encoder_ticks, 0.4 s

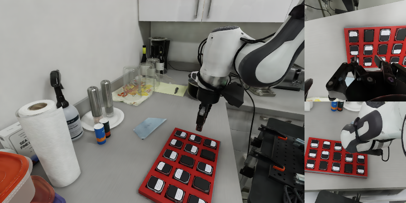R joints 5 5 16 -151 -10 157 19, 400 164 131, 3 -1 -100, -19 98 -2, 55. Camera 248 645 483, 56 -67 -48, -76 -65 2
2106,2102,2231,324,1934,3837,2269,55

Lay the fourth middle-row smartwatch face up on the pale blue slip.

2134,2208,2221,377,1871,3869,2326,56
